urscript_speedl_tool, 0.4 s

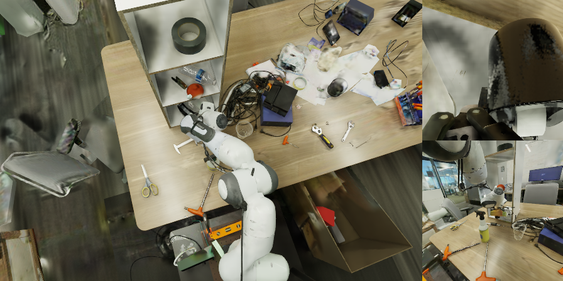R -96 1342 525, -47 80 38, -72 -9 -69, 60. Camera 1427, 2 96 27, 100 -2 0

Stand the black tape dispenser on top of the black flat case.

speedl(in_tool([0.034, -0.020, -0.186, -0.01, 0.05, 0.00]), a=5)
rq_move(193)
